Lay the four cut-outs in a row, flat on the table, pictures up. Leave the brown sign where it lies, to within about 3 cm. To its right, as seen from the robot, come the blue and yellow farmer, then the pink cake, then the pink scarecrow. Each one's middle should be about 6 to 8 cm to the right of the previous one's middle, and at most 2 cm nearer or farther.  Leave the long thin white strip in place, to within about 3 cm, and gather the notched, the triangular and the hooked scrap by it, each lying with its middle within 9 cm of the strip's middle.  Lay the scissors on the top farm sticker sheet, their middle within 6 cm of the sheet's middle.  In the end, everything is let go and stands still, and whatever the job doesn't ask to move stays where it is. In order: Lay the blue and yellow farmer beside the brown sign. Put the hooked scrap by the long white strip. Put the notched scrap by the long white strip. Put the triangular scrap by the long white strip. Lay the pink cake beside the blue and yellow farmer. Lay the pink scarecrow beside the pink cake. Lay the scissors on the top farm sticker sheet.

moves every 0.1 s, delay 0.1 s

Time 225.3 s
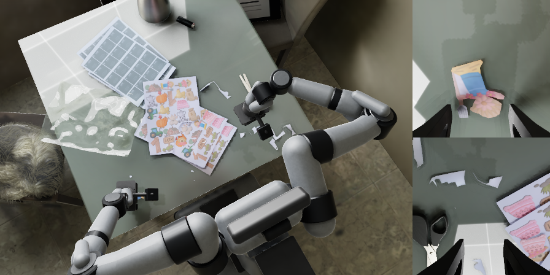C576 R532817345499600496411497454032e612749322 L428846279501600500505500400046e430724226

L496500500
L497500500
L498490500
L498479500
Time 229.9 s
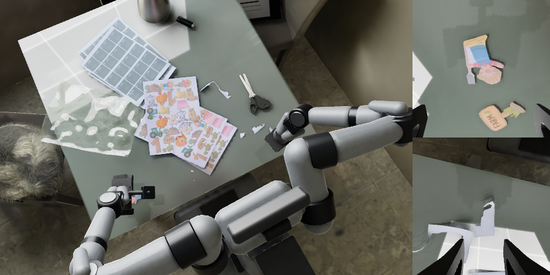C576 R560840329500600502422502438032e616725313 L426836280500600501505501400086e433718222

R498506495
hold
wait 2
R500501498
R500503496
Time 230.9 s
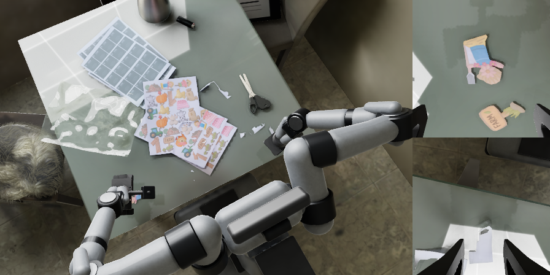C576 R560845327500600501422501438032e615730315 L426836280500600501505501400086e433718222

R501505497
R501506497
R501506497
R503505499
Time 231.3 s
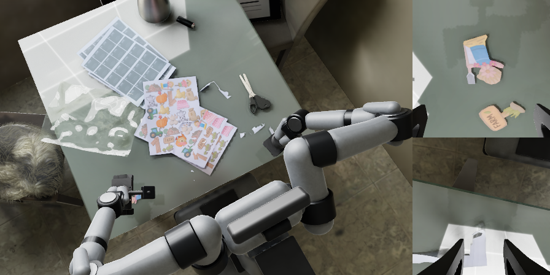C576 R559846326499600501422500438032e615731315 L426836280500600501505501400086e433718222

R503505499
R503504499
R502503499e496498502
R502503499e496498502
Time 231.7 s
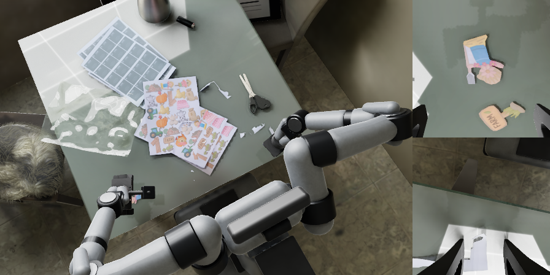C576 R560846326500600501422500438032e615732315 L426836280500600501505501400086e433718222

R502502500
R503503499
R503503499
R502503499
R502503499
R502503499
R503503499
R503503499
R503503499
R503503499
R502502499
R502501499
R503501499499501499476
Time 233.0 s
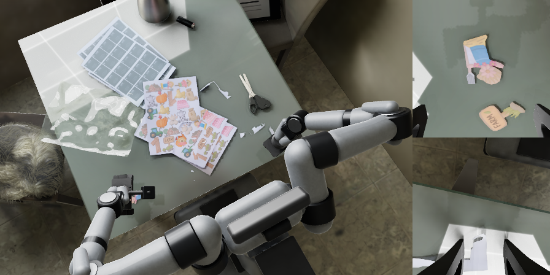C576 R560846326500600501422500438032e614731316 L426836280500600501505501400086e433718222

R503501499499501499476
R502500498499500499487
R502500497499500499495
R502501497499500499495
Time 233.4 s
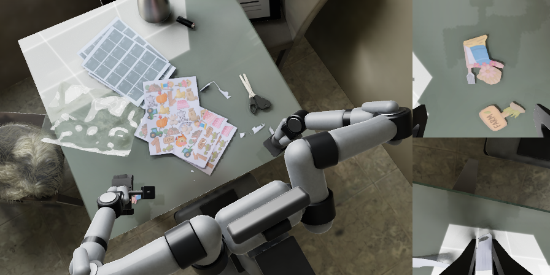C576 R560846326500600501422500438012e614731316 L426836280500600501505501400086e433718222

R502501497499500499495
R502495497
R502490497
R502486499
R503485501
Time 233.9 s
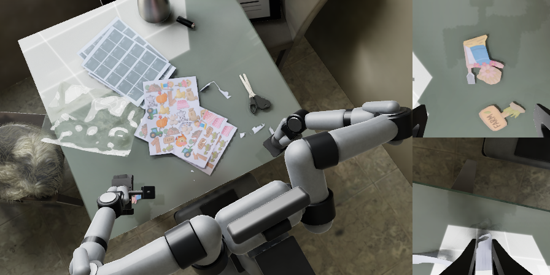C576 R559844325499600500422499438012e615729315 L426836280500600501505501400086e433718222

R505485500
R505485500
R504485500
R504485501
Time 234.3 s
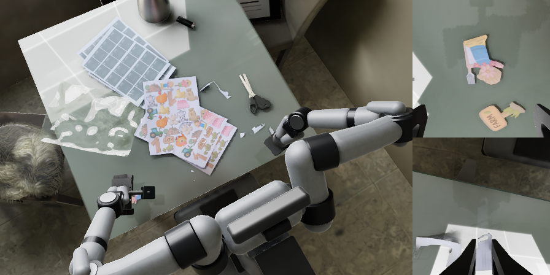C576 R559838325499600500422499438012e615725313 L426836280500600501505501400086e433718222

R504484501
R504487501
R503493501
R503497500
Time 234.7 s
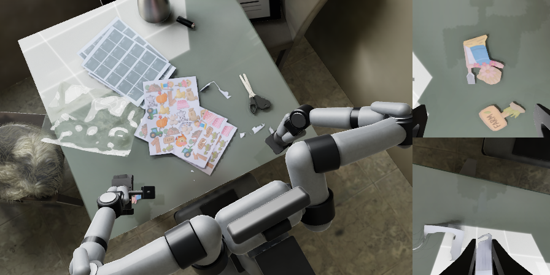C576 R559833326499600500422499438012e616721311 L426836280500600501505501400086e433718222

R503499500
R503499500
R503499500
R503499500
R502499500
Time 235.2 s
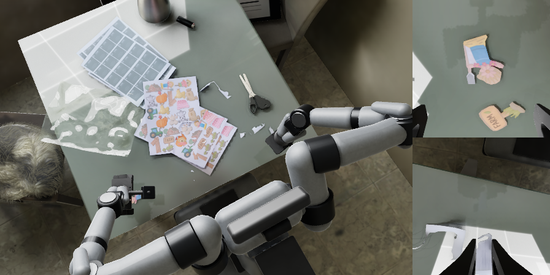C576 R560833326500600500422500438012e616721311 L426836280500600501505501400086e433718222

hold
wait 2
R497502505501502501490e499502502
R487505519503506501490e496509509
R472508540507511503490e491519518
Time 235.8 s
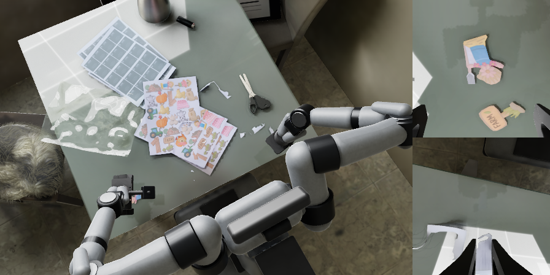C576 R560833326500600500420500440012e615722312 L426836280500600501505501400086e433718222

R456508558511516504490e485528526
R444505569512521505490e479533530
R435501568509525505490e471536533
R430496564505529505490e464536533
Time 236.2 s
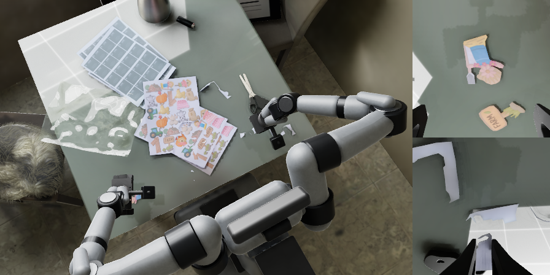C576 R544836350500599513407505464012e609732321 L426836280500600501505501400086e433718222

R427491554501530505490e458533530
R430488541496529505490e456530526
R435486525492526504490e457525520
R444486512490522503490e460519515
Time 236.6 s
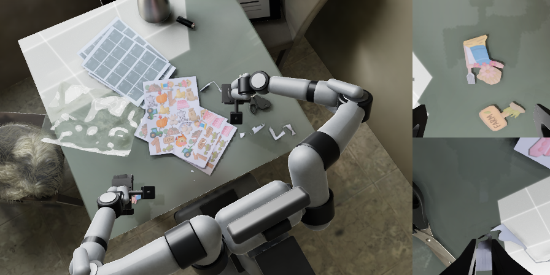C576 R519833370502599512400501506012e594744332 L426836280500600501505501400086e433718222

R456488503490516502490e468513510
R472492501494510502490e480508506
R487496502498505501490e491503502
R497499502
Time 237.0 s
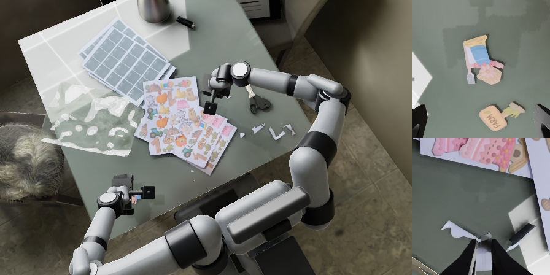C576 R504829372500600500403500524012e584749337 L426836280500600501505501400086e433718222

R500500504
R499499504
R499499504
R499499503
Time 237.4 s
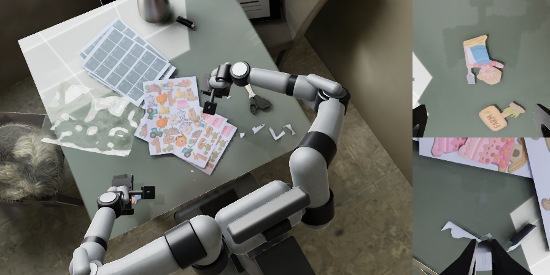C576 R505830372501600500403501526012e583749337 L426836280500600501505501400086e433718222

hold
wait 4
R500506500
R500512500
R500516499
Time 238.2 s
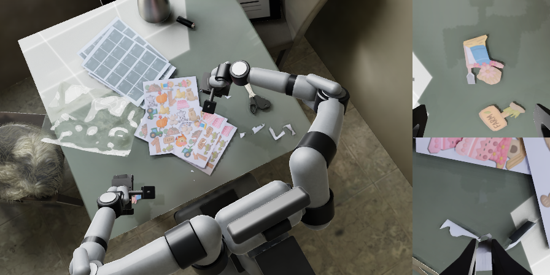C576 R505830373501600500404501527012e583749337 L426836280500600501505501400086e433718222

R500514497
R499514496
R499516497
R500519497
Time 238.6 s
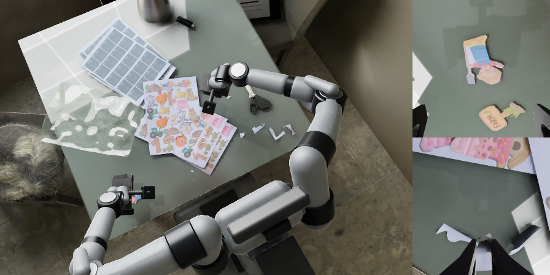C576 R505834374501600501404501528012e581752337 L426836280500600501505501400086e433718222

R500515496
R499514495
R499516496
R500519495
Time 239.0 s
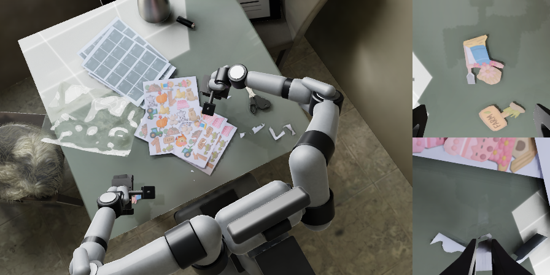C576 R504839374501600501404500528012e580754337 L426836280500600501505501400086e433718222

R500516495
R499511495
R499509496
R500508496
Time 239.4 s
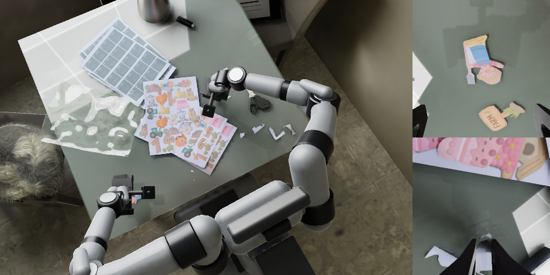C576 R505843374501600501404501528012e579757336 L426836280500600501505501400086e433718222

R500508496
R500506496500498501514
R500505496500498501513
R500504496499498500511
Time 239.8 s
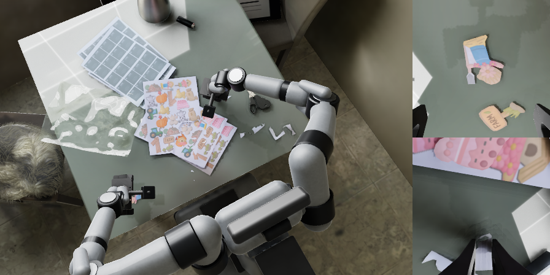C576 R504844374500600501404500528018e579757336 L426836280500600501505501400086e433718222

R500504496
R501504496
R500502497
R500501498
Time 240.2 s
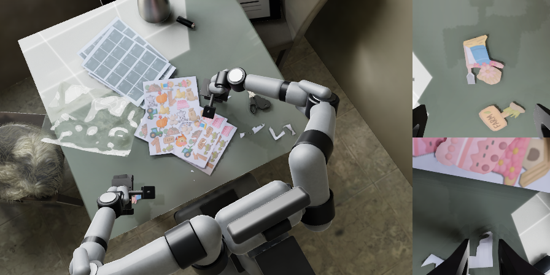C576 R504845373500600500404500527023e579758336 L426836280500600501505501400086e433718222

R500495498
R500489499
R500485499
R502486502
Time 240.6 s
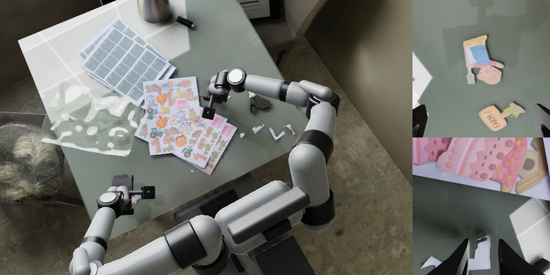C576 R504844372500600500403500526023e579757336 L426836280500600501505501400086e433718222

R503486503501501499515
R503485502500501499515
R502483502500501499509
R502487503
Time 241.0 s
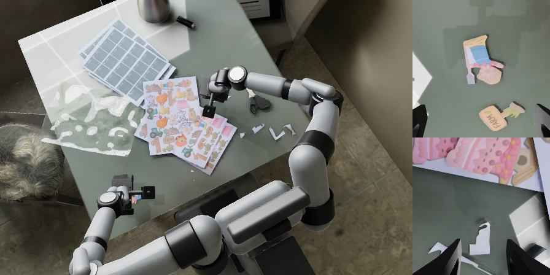C576 R504838372500600500403500525037e581754336 L426836280500600501505501400086e433718222

R502493503
R502497502
R502497502
R501497502
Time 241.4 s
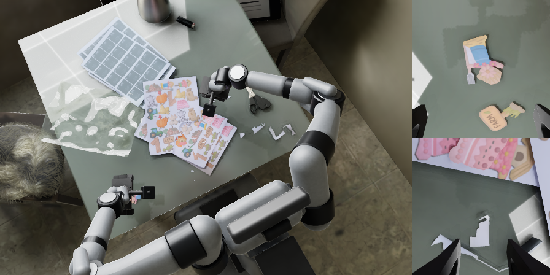C576 R504837372500600500403500525038e581753337 L426836280500600501505501400086e433718222

R501498502
hold
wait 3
R501499498500501501500e503497500
R504498493500504502500e508491499
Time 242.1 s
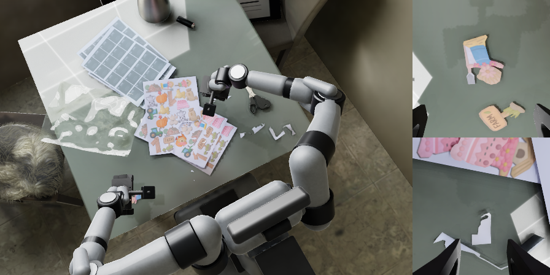C576 R504836373501600500404501526038e582752337 L426836280500600501505501400086e433718222

R510498486499507503500e514482497
R518497480499511505500e520475495
R529496477500516504500e526469492
R540496476500520502500e528465488
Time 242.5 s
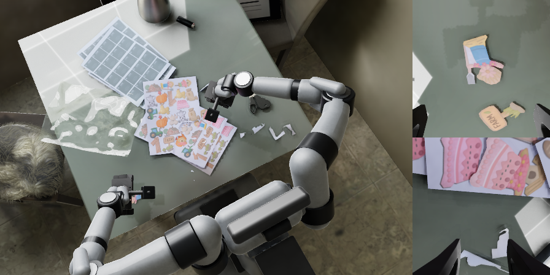C576 R509835365496600498408497539038e587745335 L426836280500600501505501400086e433718222

R549497474500522500500e528464484
R554495474501524499500e528465481
R554494474502523498500e526468479
R550494476502520496500e521473480
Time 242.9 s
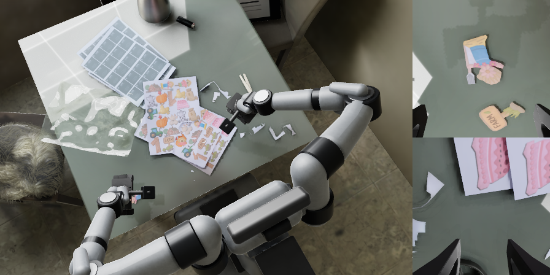C576 R529835351496600498425498566038e598732328 L426836280500600501505501400086e433718222

R539494482502516496500e516480483
R522494491502510498500e510488489
R507497498501504500500e504495495
hold
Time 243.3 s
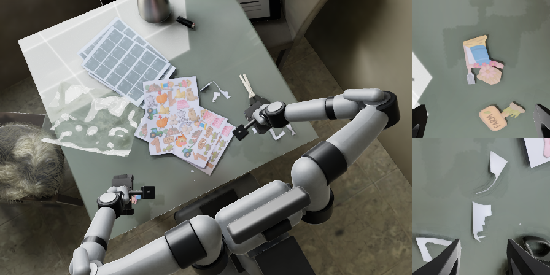C576 R543833343501600499440501580038e604725323 L426836280500600501505501400086e433718222

hold
hold
hold
hold
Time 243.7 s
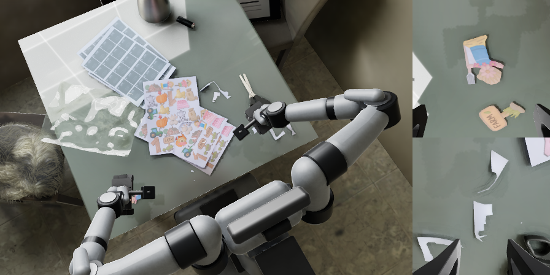C576 R543833343501600499440501580038e604724322 L426836280500600501505501400086e433718222

hold
hold
R500513500500499500500e497508504
R501536499500498500500e491523511
R501544496500497500500e490529512
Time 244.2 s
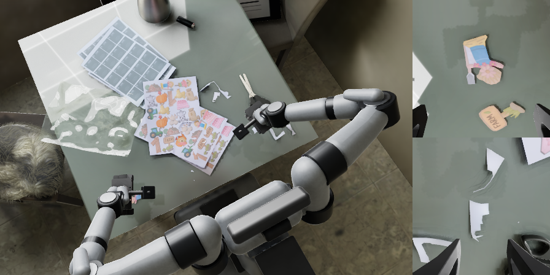C576 R543838345501600501440499580038e603727324 L426836280500600501505501400086e433718222

R499526493499497500500e494518507
R496507495
R497500500
R498500501
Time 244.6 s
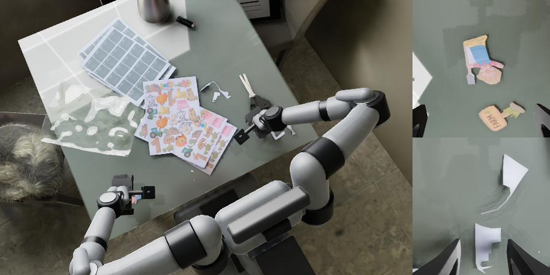C576 R544845343501600500438501579038e601732326 L426836280500600501505501400086e433718222

R498500501
R498500501
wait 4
R499502500
R498504500
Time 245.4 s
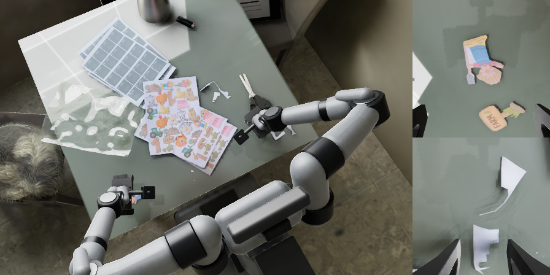C576 R543845343501600500438500578038e601732326 L426836280500600501505501400086e433718222

R498505500
R500506501
R500505502
R500504502
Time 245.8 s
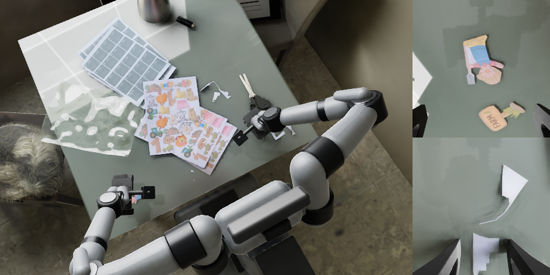C576 R542846342501600500437501578038e600734327 L426836280500600501505501400086e433718222

R500502502
R500501502
R501501502500501500472
R500501502500501500472
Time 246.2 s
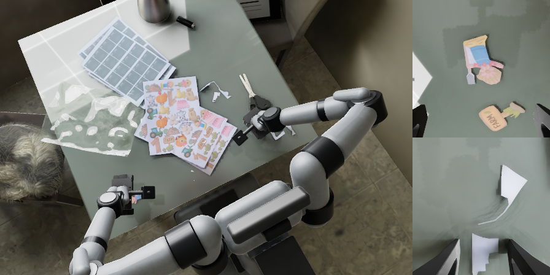C576 R542846343501600500437501578033e600734327 L426836280500600501505501400086e433718222

R500501501500501500484
R500500502501500501492
R501500501501500501492
R501500501500500500492
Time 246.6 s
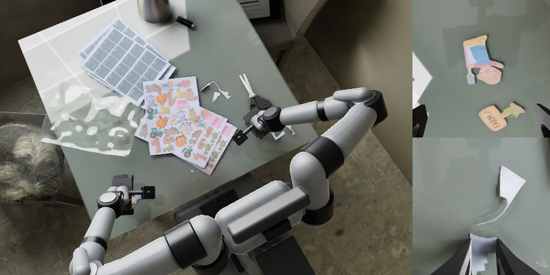C576 R542846343500600500437500578020e600734327 L426836280500600501505501400086e433718222

R502495501
R502490500
R503486501
R503484501
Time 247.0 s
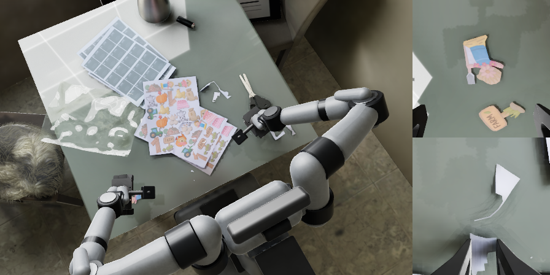C576 R542844343500600500437499578020e601732326 L426836280500600501505501400086e433718222

R503485500
R504485499
R504485498
R504488498
